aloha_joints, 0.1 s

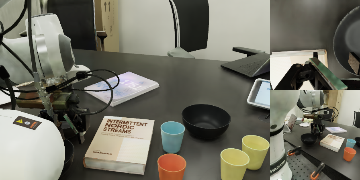R joints 15 4 5 -151 -19 152 31, 393 132 121, 1 -14 -99, -10 98 -14, 60. Camera -198 -314 621, 83 35 -43, 39 -92 0
[0.263, 0.064, 0.083, -2.636, -0.331, 2.649, 0.537, 0.68]

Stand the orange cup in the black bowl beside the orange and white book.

[0.161, 0.041, 0.013, -2.673, -0.260, 2.702, 0.295, 1.00]
